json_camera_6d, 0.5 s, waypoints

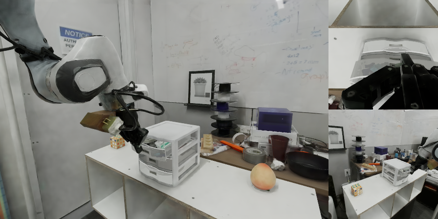R -84 130 532, 25 87 42, -79 -7 61, 0. Camera 366, -3 -98 -18
{"arm": {"position": [-0.084, 0.130, 0.532], "rotation": [-0.560, 0.489, -0.669, -0.789, -0.068, 0.610], "gripper": 0.000}}

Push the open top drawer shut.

{"arm": {"position": [-0.065, 0.130, 0.554], "rotation": [-0.573, 0.487, -0.659, -0.780, -0.080, 0.620], "gripper": 0.000}}
